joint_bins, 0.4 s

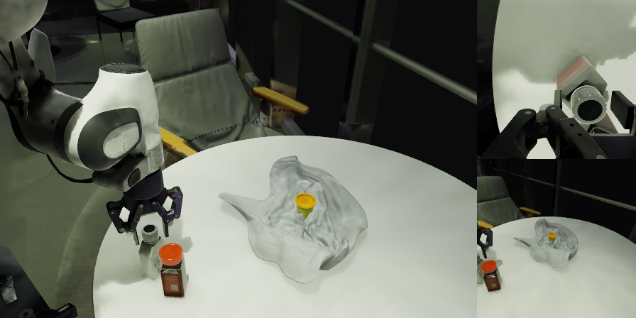R joints 44 12 -19 -148 8 160 128, 406 172 98, 0 -1 -100, 94 -34 1, 52. Camera 134 -377 648, 58 62 -53, 73 -68 0

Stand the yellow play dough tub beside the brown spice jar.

131 113 118 134 113 108 134 214
